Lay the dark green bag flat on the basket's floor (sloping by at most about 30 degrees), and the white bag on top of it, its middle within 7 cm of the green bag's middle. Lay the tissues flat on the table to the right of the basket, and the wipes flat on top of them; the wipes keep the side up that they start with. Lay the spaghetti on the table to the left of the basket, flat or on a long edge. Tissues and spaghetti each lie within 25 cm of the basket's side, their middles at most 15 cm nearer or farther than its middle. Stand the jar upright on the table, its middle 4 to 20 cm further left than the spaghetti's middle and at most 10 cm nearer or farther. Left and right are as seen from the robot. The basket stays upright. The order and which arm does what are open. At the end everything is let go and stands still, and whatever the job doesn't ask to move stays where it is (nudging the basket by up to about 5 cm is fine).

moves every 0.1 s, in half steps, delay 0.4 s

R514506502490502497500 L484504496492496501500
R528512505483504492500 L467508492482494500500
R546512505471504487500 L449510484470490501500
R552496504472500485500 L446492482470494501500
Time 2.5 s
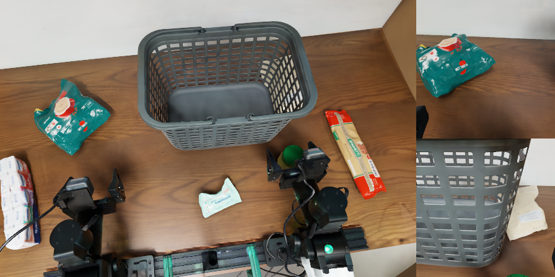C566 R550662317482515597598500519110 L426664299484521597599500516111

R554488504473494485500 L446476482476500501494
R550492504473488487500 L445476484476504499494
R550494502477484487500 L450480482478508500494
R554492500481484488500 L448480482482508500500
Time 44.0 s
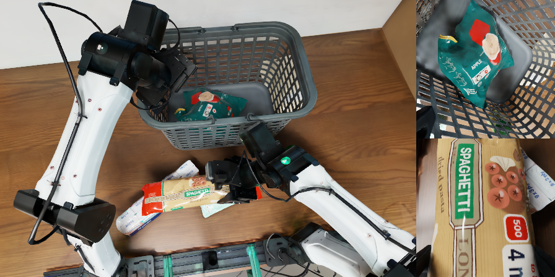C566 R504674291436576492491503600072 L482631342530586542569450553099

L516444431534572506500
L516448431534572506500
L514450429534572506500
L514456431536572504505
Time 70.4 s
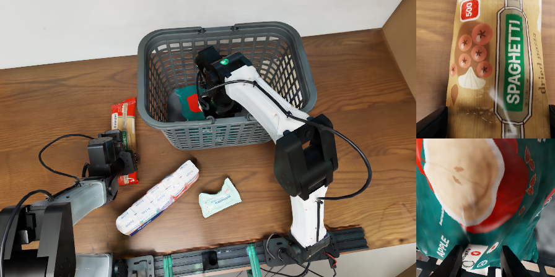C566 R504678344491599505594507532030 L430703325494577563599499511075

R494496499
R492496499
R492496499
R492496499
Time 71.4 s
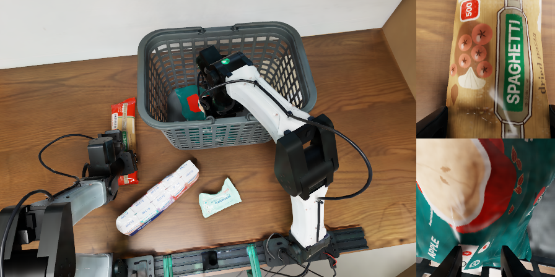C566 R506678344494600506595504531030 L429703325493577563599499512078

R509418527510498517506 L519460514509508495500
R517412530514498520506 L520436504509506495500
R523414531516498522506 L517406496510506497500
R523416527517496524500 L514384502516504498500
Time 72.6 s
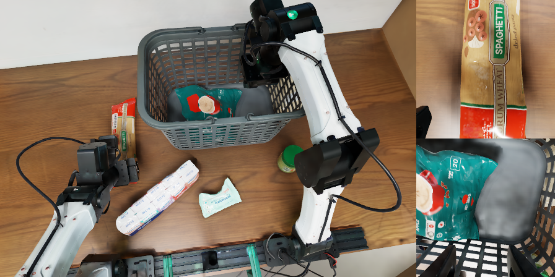C566 R529647356487597521597508521041 L433686312494581559600501508106

R526416519527494531505 L585474479511526495500
R526418517527494529500 L583482475509526495500
R532426520527492531505 L583490475506526497500
R534440520523492531505 L585496475504526496500
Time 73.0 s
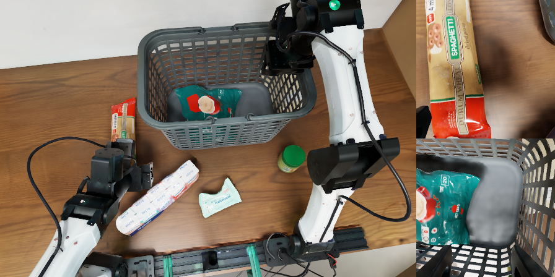C566 R540639360480594530597515517048 L446680309505577564600501491106

R534448522521492530500 L583496477504524496500
R533468526519492532505 L584498483502524496500
R535494530512490534505 L586498487502524496500
R534510534508490533500 L587496492502524496500
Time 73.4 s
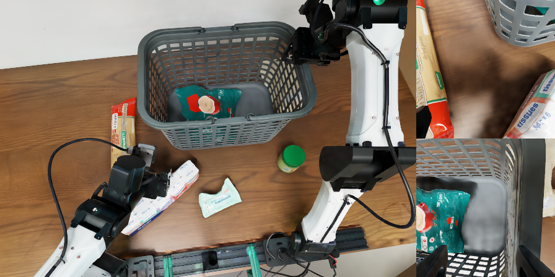C566 R552631364474588540597522513054 L460678306516574565597502474106

R532526536504490533506 L593486498503524494500
R530528538506490533506 L596478507505522492500
R528524537510490533500 L601468513505522491500
R524532539509488531500 L601470513505522491500
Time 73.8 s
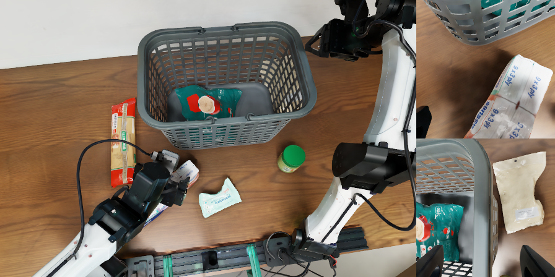C566 R565627366468582548595531510060 L473680303525574562591503460106

R518546538506488533500 L605472512505524489500
R514552540505488531500 L604474509503524488500
R508558535505488531509 L606476508503526490500
R502566534503486528509 L610478508503528490500
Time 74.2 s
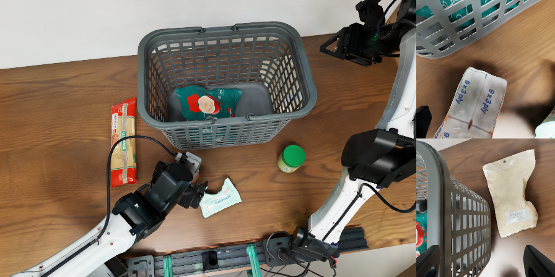C566 R577634370462579548591541506065 L486682302532575558586503448106

R496570532501486528500 L612478506503528488500
R492578533501486528500 L612480504503530488500
R491580531501488528500 L614480503503530488500
R489580529501488526500 L612480502503530488500
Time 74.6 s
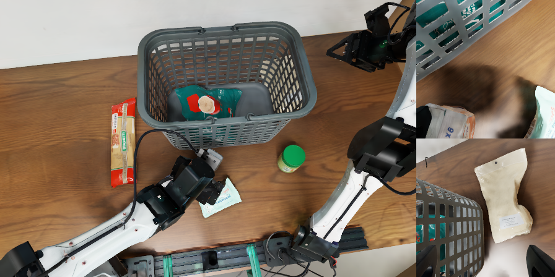C566 R585643374455576547587549505071 L499682305537574555581503441106

R485582528501490526507 L615480501503530488500
R481584528503490525507 L615480501503530488500
R477584524501490524500 L615480501504530486500
R472576519502490522500 L607482498504530486496
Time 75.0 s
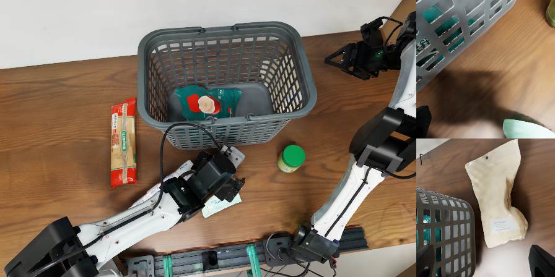C566 R588657377449574544583555505073 L513683307544573552574503433106

R470566519504492519500 L597482497504528486500
R468552517504492519500 L585480493503526488500
R466542514504492519500 L577478492503522488500
R464534514504492519500 L569476492503520488500
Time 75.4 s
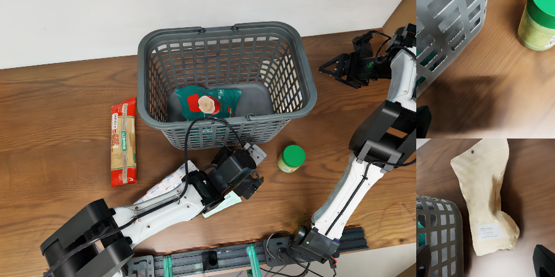C566 R590670380445573541581559505080 L527685310551571548567502425105

R462530514504492517500 L561476491503518490500
R462528512504494517500 L555478490501516490500
R462526512504494517500 L551476490501516490500
R463522510502494518500 L549478489501516490500
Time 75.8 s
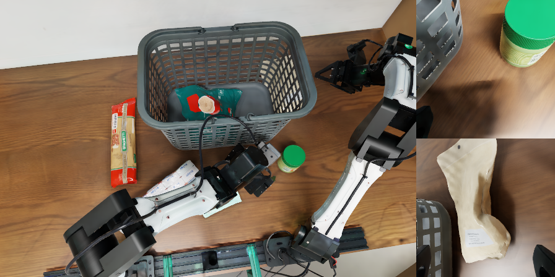C566 R590678381444572541580559505080 L536686311556570544561501421103

R462516512504494517500 L551476490503516490500
R462518514504494517500 L551476490503516488500
R461518510502494518500 L547476489501514490500
R461510510502494518500 L540476488501512490500
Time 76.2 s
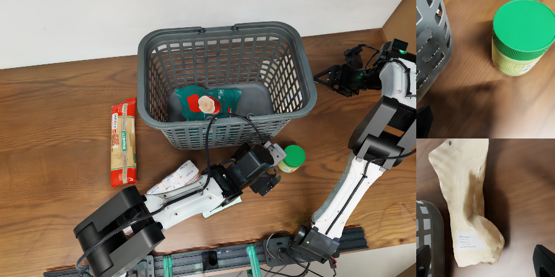C566 R590683381444572541580559505080 L540686311558569543558501419103

R461508510502494518500 L536476488501512492500
R460508512502494518500 L532478485501512492500
R460506512502494516500 L532478485501510492500
R460506512502494516500 L532478485501510492500
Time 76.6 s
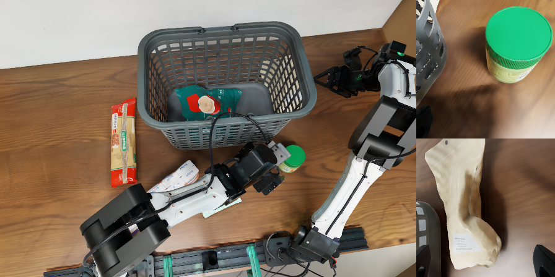C566 R590684381444572542580559505080 L543687312560568542557501418103

R467504508502494516500 L525480489499508492500
R477500506503496512500 L515488496500506496500
R489496505503498508500 L506494499
R496492504
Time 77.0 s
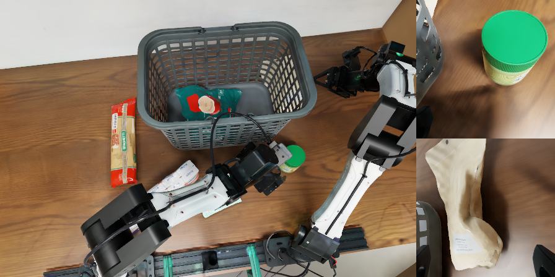C566 R589685381443571542580560506080 L544686311561567541555501417103

R498494502
hold
hold
hold
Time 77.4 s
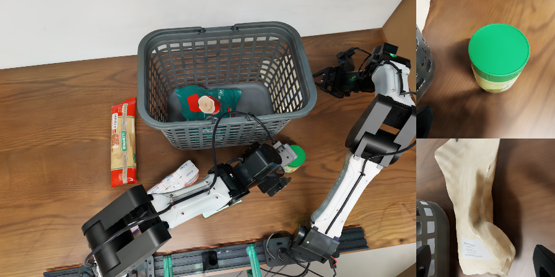C566 R585686382438567541576565507080 L547684310564566539552500415103

R493510509
R486520517502498496500
R473536521
R463552522498498500500
R460560518494500499500
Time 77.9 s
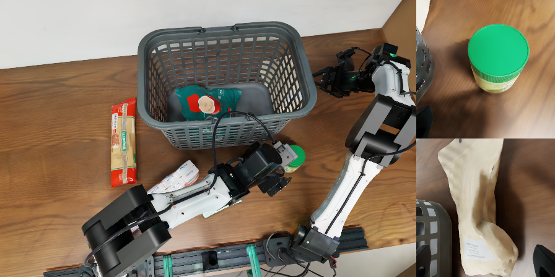C566 R585685383438566541575565508080 L547684310564566539552500415103

R460562516492500501500
R463552510490502501500
R467544508490504499500
R472534503490504499500
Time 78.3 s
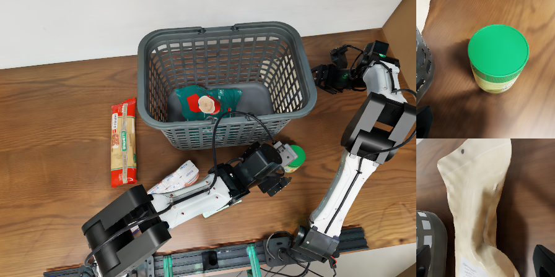C566 R581689388438565544576563513080 L547684310564566539552500415103

R476526499492504497500
R486522496492504497500
R497518494492504497500
R504508496494504495500
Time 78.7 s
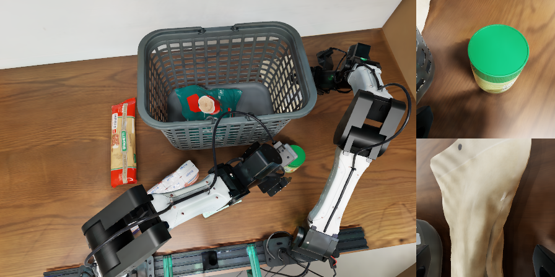C566 R574695391437565542575564514080 L547684310564566539552500415103

R509508495496504496500
R508508497496504496500
R507508495496502496500
R506504497
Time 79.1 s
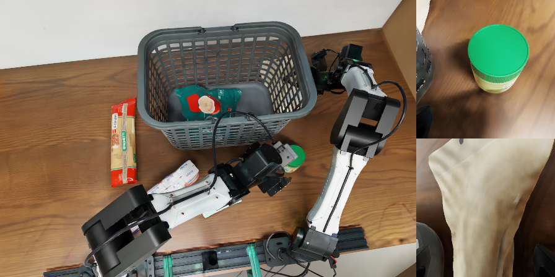C566 R570697391436565541575565513080 L547684310564566539552500415103

R504502498
R508504499498502498492
R510506499498500498492
R512508499500500500485
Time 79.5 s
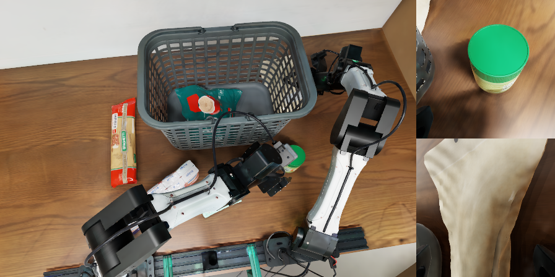C566 R571698391437566541575565511080 L547684310564566539552500415103

R514510504502500500489
R515512506502498500484
R517514506502498500489
R517508508504498498494
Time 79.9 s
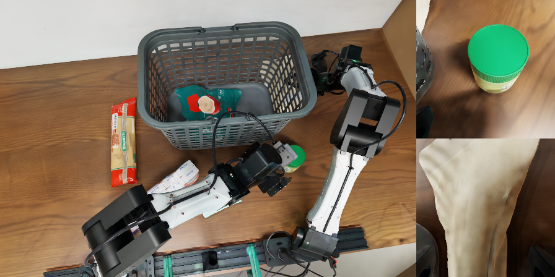C566 R571699391438567541576564510070 L547684310564566539552500415103

R513506508
R513506506
R513506506
R513506506
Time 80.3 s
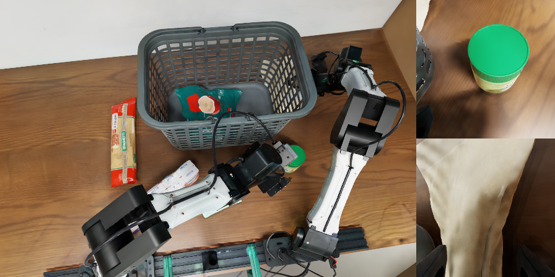C566 R572700391438567540576565509054 L547684310564566539552500415103

R513508506
R513506506504500498490
R513506506502500498490
R511506505500502496492
R510504503500502496494
R506504503500502496495
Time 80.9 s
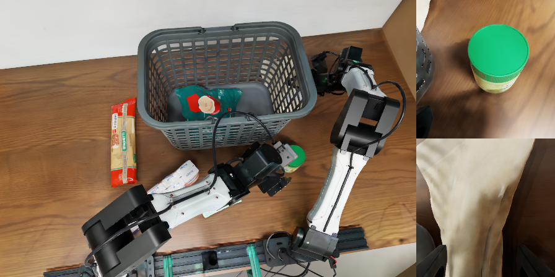C566 R572700391437566540575565511054 L547684310564566539552500415103

R506502503500502498495
R506502501500502498460
R504502498
R502502498498500498460
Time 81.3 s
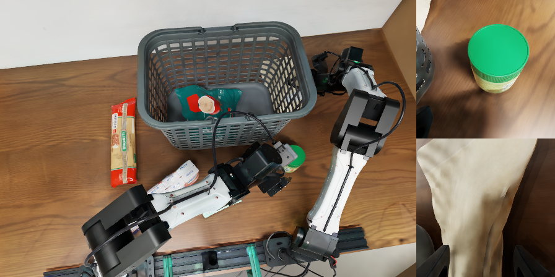C566 R572700391436566540575565511050 L547684310564566539552500415103

R500502498498500500460
R500502498498500500460
R504484498
R506466497
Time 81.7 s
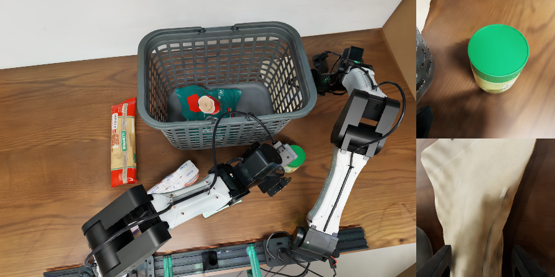C566 R573700392437566541575565512047 L547684310564566539552500415103

R512448497
R514430500
R513410506510498503490
R507396509513494508490
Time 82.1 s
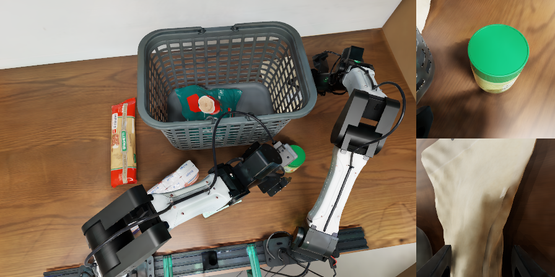C566 R574700391438567540576564510047 L547684310564566539552500415103

R493410511515492510490
R484428516519492510490
R475450511515492512490
R469454509513492513490
